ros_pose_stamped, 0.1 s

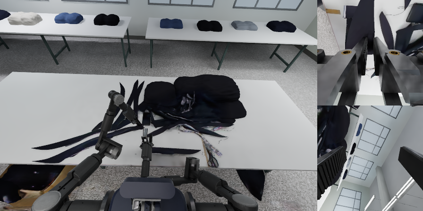R 486 32 335, 100 -2 4, -3 38 92, 75. L 581 116 294, 2 -40 -92, 100 8 -2, 9. Camera -53 -17 1211, 67 -1 -74, 1 -100 3
right_pose: {position: {x: 0.4862, y: 0.0325, z: 0.3350}, orientation: {x: 0.390, y: 0.574, z: 0.396, w: 0.602}}
right_gripper: {position: 0.0748}
left_pose: {position: {x: 0.5809, y: 0.1160, z: 0.2936}, orientation: {x: 0.661, y: 0.722, z: -0.145, w: 0.146}}
left_gripper: {position: 0.0085}

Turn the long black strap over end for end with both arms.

right_pose: {position: {x: 0.4861, y: 0.0325, z: 0.3348}, orientation: {x: 0.390, y: 0.574, z: 0.396, w: 0.602}}
left_pose: {position: {x: 0.5875, y: 0.0758, z: 0.3237}, orientation: {x: 0.659, y: 0.719, z: -0.153, w: 0.161}}
left_gripper: {position: 0.0049}
